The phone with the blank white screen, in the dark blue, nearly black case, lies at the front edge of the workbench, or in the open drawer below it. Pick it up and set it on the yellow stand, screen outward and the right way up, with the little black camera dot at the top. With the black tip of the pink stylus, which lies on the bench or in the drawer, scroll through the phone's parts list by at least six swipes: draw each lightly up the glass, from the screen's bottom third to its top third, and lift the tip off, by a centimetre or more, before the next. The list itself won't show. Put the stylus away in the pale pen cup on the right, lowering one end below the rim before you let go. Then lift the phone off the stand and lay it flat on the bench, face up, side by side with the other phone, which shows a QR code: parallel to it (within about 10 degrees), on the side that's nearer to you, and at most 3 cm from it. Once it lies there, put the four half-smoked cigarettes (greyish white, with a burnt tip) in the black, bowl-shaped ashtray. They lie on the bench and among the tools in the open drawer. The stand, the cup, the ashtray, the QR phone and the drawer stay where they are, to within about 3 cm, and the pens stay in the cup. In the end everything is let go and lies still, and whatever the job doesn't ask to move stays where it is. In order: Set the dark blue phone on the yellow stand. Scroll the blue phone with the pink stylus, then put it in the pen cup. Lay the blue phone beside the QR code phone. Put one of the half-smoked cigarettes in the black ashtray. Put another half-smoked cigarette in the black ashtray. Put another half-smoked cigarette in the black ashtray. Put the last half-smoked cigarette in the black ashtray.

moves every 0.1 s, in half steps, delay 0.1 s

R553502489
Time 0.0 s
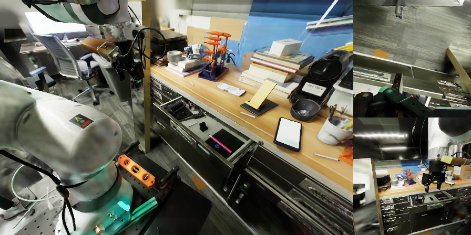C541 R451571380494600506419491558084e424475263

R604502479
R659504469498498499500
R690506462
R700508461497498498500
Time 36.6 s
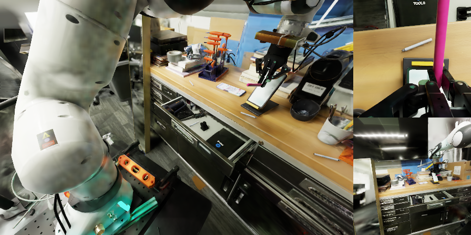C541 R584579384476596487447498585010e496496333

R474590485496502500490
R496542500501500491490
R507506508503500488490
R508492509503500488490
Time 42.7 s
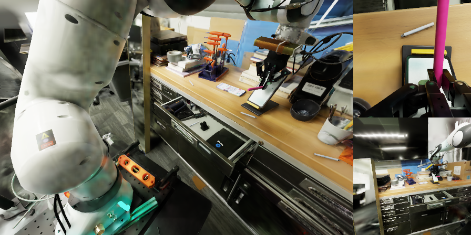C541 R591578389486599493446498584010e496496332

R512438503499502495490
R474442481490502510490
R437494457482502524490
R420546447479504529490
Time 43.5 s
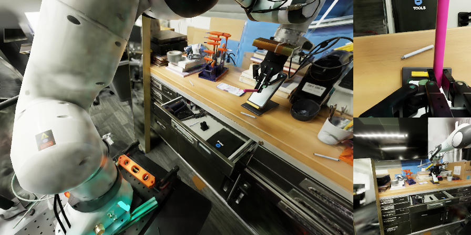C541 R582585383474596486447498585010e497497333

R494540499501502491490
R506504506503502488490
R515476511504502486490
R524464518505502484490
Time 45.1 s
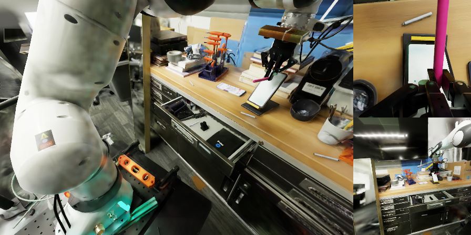C541 R592569390488599494446498584010e496496332

R486482488494502503490
R490490490495502501490
R490494490495502501490
R492494491495502501490
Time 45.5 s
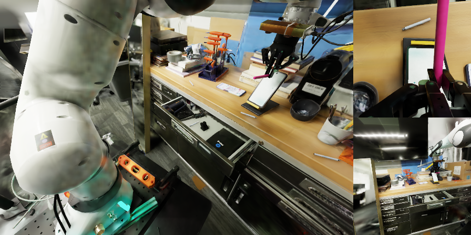C541 R592568389487599494446498584010e496496332

R491494492
R493494496
R496494500
R496496500
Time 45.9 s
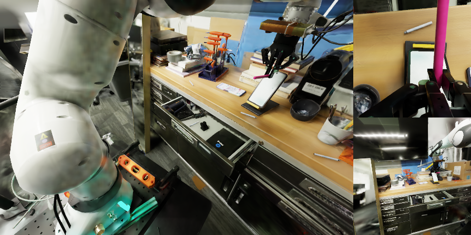C541 R591568388486599492446499584010e496496332

R497496501
R497498501
hold
hold
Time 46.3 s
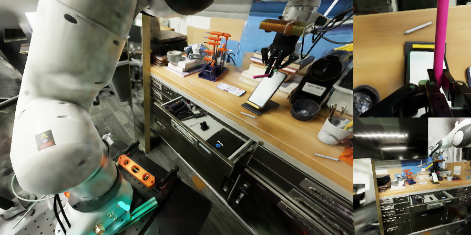C541 R591567388486599492447499585010e496496332

hold
hold
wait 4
R494486478503502490490
R490472457506504481490
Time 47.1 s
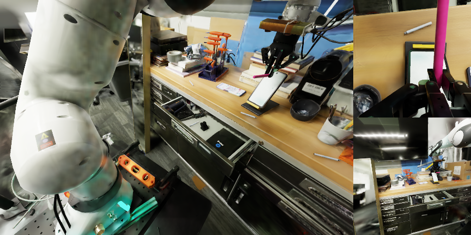C541 R591567388487599492447500585010e495495331

R519466428517510459490
R517470431518510460490
R529474409525512445490
R515486430519510458490
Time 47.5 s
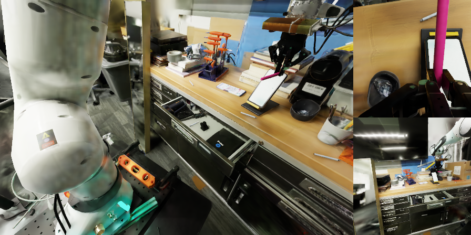C541 R597562380504600498451504587010e488485325

R528488415525512445490
R516494440519508458490
R535488423525512445490
R522490441519508458490
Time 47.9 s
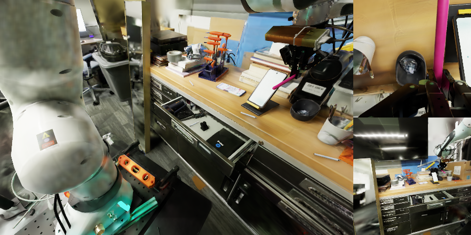C541 R605559368532594508458507591010e477475315

R540484422525512445490
R528484440520508456490
R545478422523512444490
R532482440519510455490
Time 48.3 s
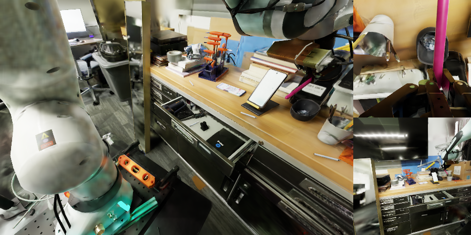C541 R611557359552584514464506593010e473472310

R550476425523512444490
R537480443518508457490
R556476422523512444490
R547484442519510455490
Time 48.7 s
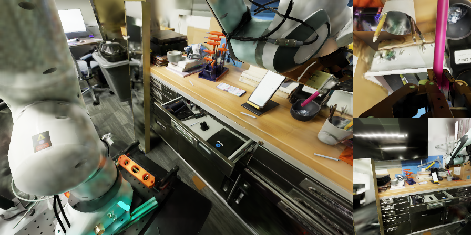C541 R618554349572567519471505596010e474472308

R576492444520510454490
R602498450521508452490
R620506472516506461490
R631516492510502474490
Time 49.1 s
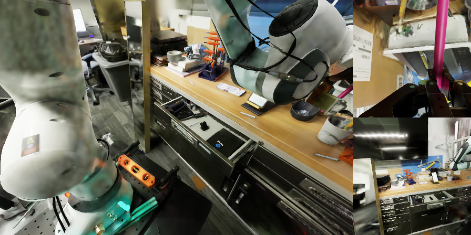C541 R627552338587545519478501598010e483477309

R628526514506500485490
R621528526504498489490
R590542520503498490490
R562562513502498492490
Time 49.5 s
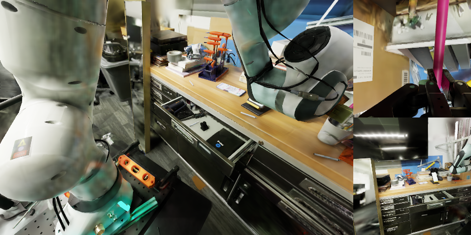C541 R640556339589541520478500598010e494485312

R537572503502500492490
R522574499504500493490
R518550497504500493490
R519524495504502493490
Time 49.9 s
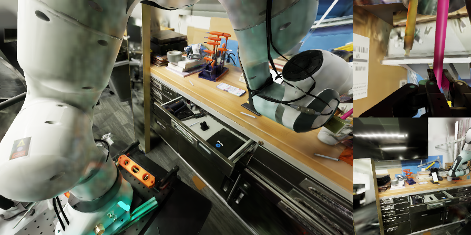C541 R643567341589541520477501597010e501492314

R522502494504502493490
R520492493504502493490
R520492493504502493490
R518494492504502493490
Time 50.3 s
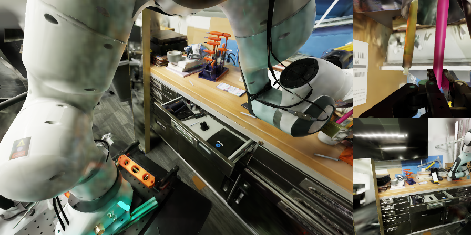C541 R643569341589541520477501597010e503494315

R515498495503502495490
R511502497
R506502501
hold
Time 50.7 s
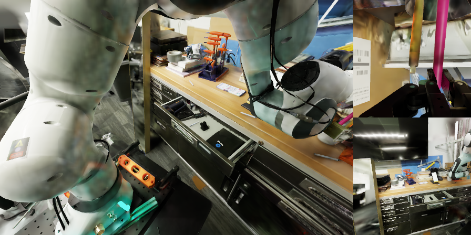C541 R645569340590538520479499598010e504495315

hold
hold
hold
hold
